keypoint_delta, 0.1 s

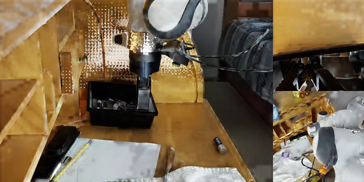R 15 371 786, -3 100 -1, 0 -1 -100, 49. Camera 396, 0 37 93, 100 0 0

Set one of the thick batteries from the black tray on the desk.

R498484499498500461498501541
